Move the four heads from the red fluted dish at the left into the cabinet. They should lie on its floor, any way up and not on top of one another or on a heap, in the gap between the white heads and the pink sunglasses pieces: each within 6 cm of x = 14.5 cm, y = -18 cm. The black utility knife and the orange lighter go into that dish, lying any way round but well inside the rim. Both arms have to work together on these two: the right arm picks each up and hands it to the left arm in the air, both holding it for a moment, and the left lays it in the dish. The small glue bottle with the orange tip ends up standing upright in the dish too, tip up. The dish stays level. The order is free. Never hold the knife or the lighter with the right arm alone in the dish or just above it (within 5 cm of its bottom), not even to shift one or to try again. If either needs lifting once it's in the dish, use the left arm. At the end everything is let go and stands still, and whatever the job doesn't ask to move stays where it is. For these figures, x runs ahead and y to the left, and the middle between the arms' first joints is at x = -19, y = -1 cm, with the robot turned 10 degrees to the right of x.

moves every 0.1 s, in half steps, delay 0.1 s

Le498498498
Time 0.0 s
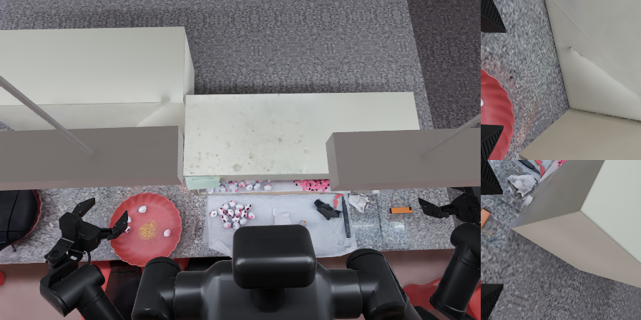C573 R651779312471583548585499553108e623752214 L401785303528559576594500465108e437764193

L496498502500500504500e494494494
L492498502501502510500e489486487
L492494504501502514500e483478479
L490494505501502516500e477472475
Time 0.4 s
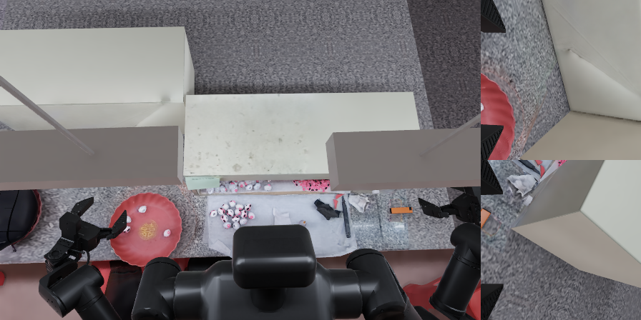C573 R651779312471583548585499553108e623752214 L399784303524560576594506466108e434761190

L492490508503504518500e471464472
L493488510505506520500e468456468
L497484514505506522500e462448466
L505480518507508520500e458440468
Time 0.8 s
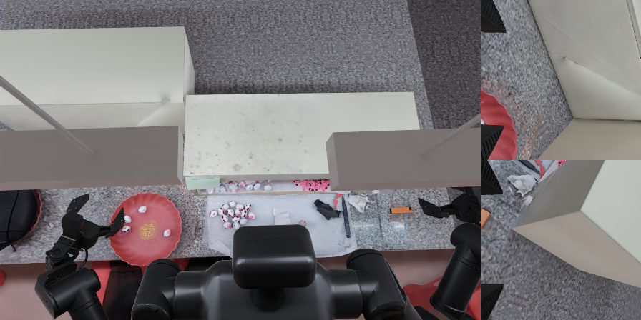C573 R651779312471583548585499553108e623752214 L397781306517560578591521464108e428753185

L515478521509510519500e456434470
L521478523509508517500e455428474
L531476526511508515500e453422477
L541472528513510511500e451418483
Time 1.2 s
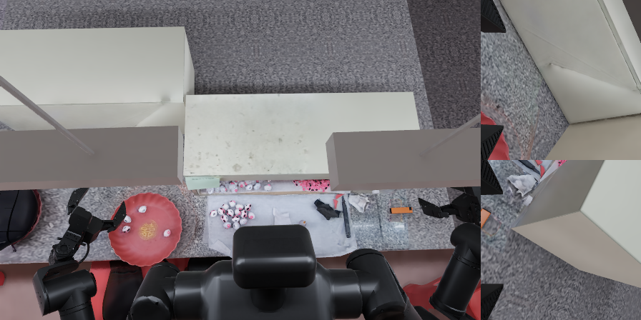C573 R651779312471583548585499553108e623752214 L400774312514554583586536463108e419739180

L549474527514508505500e450414491
L555474525514506499500e450412499
L561478521512502493500e452414507
L559482519513500489500e451416517
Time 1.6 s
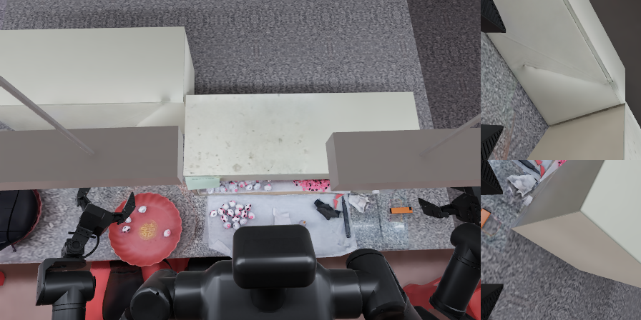C573 R651779312471583548585499553108e623752214 L409767319515543589585540466108e409723179

L557484515511496485500e453418525
L547492511507490480500e454424534
L540498506505486476500e456430540
L530508502502482472500e457438548
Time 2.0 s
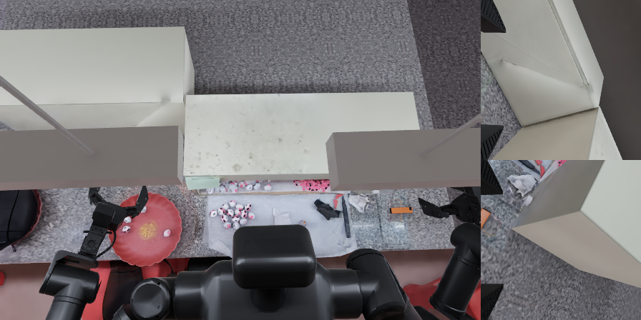C573 R651779312471583548585499553108e623752214 L417763323513533593592531476108e400708186

L516520495496476472500e461444552
L505530488492472471500e465452554
L495540482488468471500e467462556
L485554473483464473500e471472556
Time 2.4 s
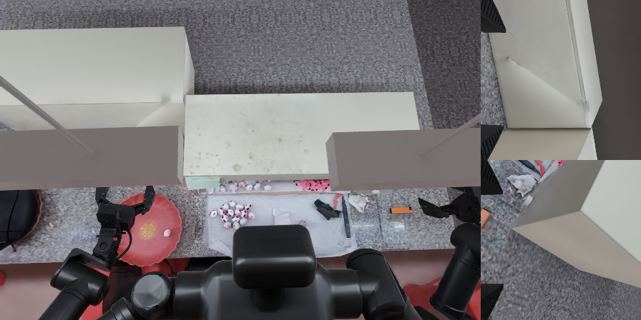C573 R651779312471583548585499553108e623752214 L417767322499535594599511497108e392698196

L480562463481464477500e473480555
L477570453479462479500e477486553
L473574442475462481500e479492549
L476576435473464484500e482496545
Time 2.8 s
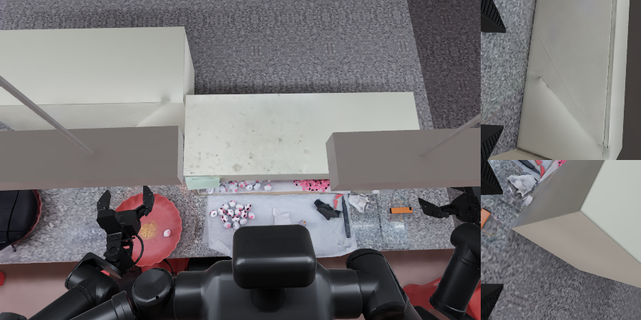C573 R651779312471583548585499553108e623752214 L410780313480549585597497525108e387695206

L476570433475466489500e486500541
L480564433477470489500e488506535
L482560431476474491500e490504530
L486550435478476495500e493506526
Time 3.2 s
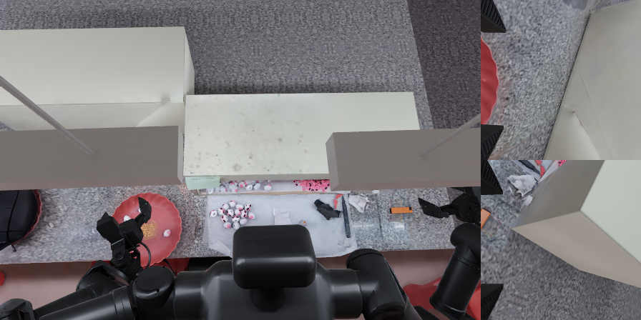C573 R651779312471583548585499553108e623752214 L405791301467562571589496545108e385695213

L491538447482482495500e493508520
L496528460488488495500e495506514
L497516476492492500500e498504508
L503508490e498504504
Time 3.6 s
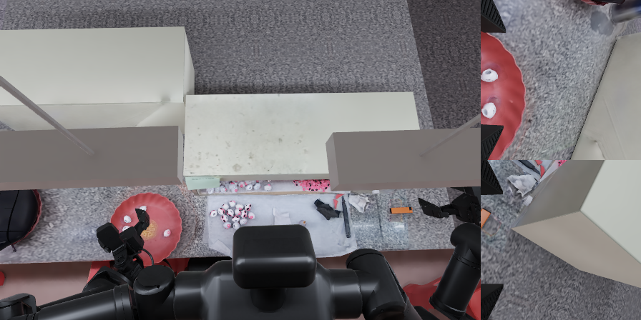C573 R651779312471583548585499553108e623752214 L402799291460570559583500557108e384696217

hold
hold
hold
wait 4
L498510500500500500460
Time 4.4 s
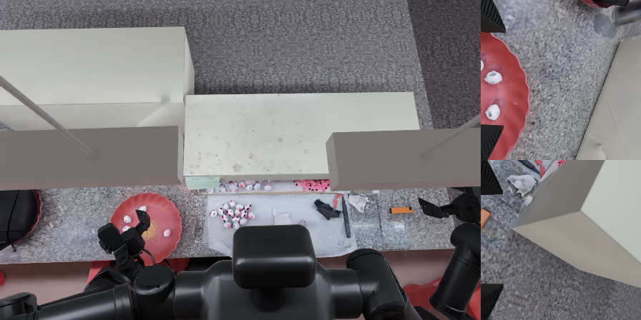C573 R651779312471583548585499553108e623752214 L402799291460571558582500557108e384697217

L498520502500500500460
L494532500500500500460
L494538500500500500460
L494534500500500500460
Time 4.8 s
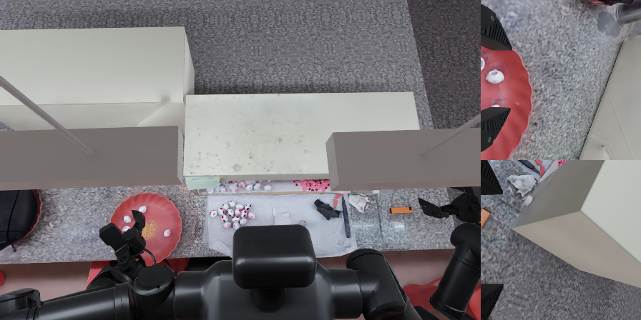C573 R651779312471583548585499553108e623752214 L402804292460571558582500557064e383701220

L496528500500500500470
L494530504500500502481
L492534508500500502493
L491536512
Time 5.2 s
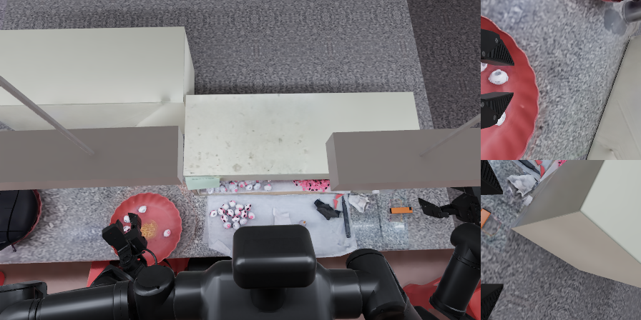C573 R651779312471583548585499553108e623752214 L402809292460571558582500557035e382706225

L491536512
L493532512
L495526510
L496518506
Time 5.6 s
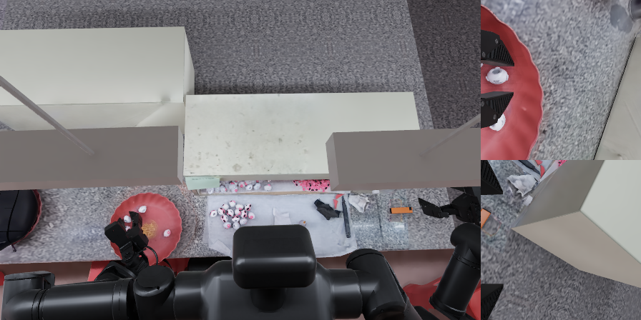C573 R651779312471583548585499553108e623752214 L401816295460571558582500557034e382712230

L496512504
L496506500500500500481
L498502500500500500481
L498500498500500500485
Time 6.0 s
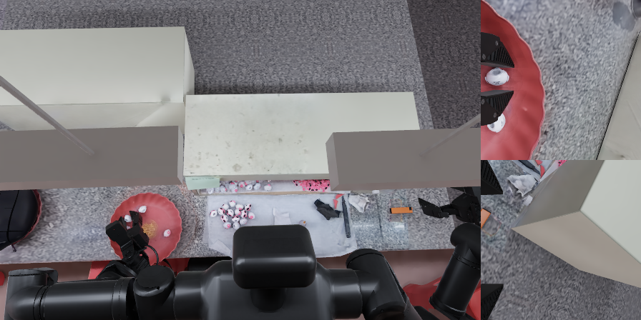C573 R651779312471583548585499553108e623752214 L401818296460571558582500557022e382714231

L498500498500500500493
L498500498500500500493
L496500498500500500493
hold
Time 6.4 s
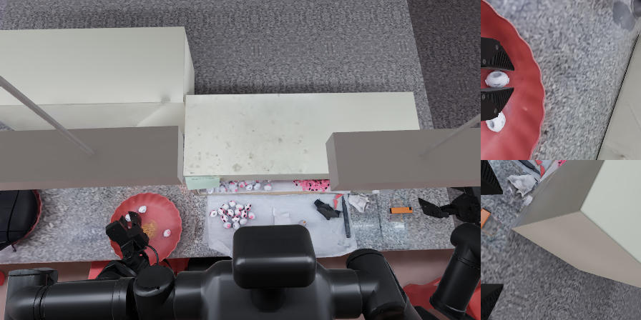C573 R651779312471583548585499553108e623752214 L401818296460571559583499556022e382714231

hold
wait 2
L504474500500502500490
L508446500500506500490
L552436507504530500490
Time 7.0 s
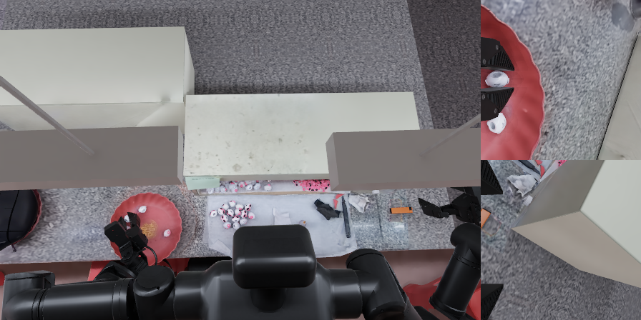C573 R651779312471583548585499553108e623752214 L401814295461571559584500555022e382709227

L590444509506552502490
L604462502504562502490
L604470502504564500490
L606476500504564500490
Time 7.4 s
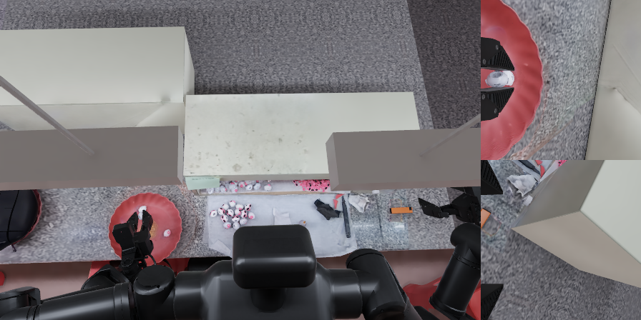C573 R651779312471583548585499553108e623752214 L419805296485569571598500521022e383700220

L606480502504564500490
L608486502506564500490
L608488504506562500490
L608492504506564498490
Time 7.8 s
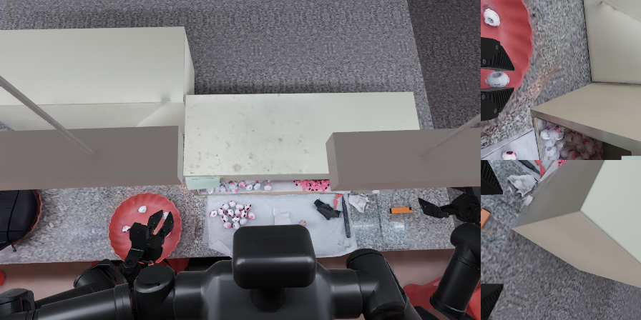C573 R651779312471583548585499553108e623752214 L441802295520566572597500474022e383696219

L612488506506566496490
L608490506506564498490
L610488510508564496490
L619488515508556494490
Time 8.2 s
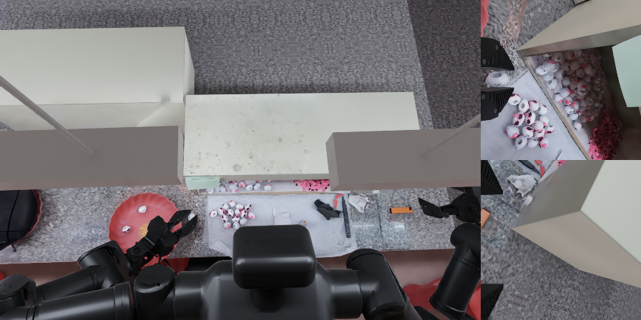C573 R651779312471583548585499553108e623752214 L464801294553564556574499433022e382700225

L625492519506546496490
L633492521506528496490
L635492527506512494490
L637496525504492494490
